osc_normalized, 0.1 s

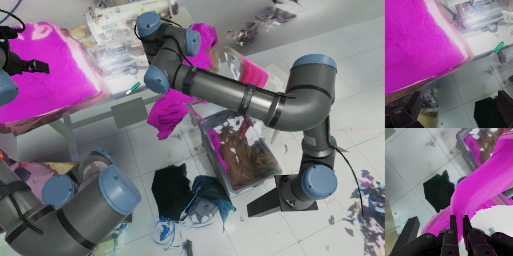R 399 87 275, -3 -8 -100, -27 -96 9, 9. L 371 526 424, 48 0 -88, 0 -100 0, 88. Camera -173 7 1049, 44 -2 -90, -4 -100 1

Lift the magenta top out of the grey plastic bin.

[0.001, -0.002, -0.001, 0.002, 0.005, -0.002, 1.00, 0.000, 0.000, 0.000, 0.000, 0.000, 0.000, -1.00]
